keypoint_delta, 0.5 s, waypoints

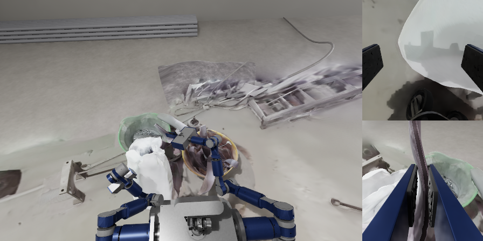R -97 873 624, -79 39 48, 55 9 83, 9. L -361 1098 399, 0 96 28, 72 -20 67, 86. Camera 1510, -1 76 65, 100 2 0

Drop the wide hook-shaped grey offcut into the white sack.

R377535517497478510487479495 L500500500
